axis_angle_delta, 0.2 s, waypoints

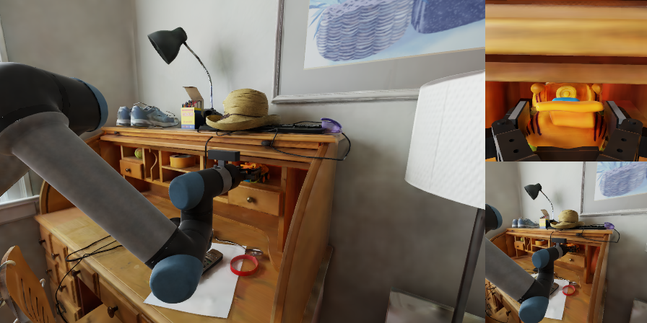R 691 -425 293, 100 2 -2, 2 -100 1, 63. Camera 124 -753 444, 83 52 -18, 53 -85 1

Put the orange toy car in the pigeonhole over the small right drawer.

position: 1.3 0.0 -0.1; rotation: 0.25 0.13 -0.96 2.3; gripper: 2.3
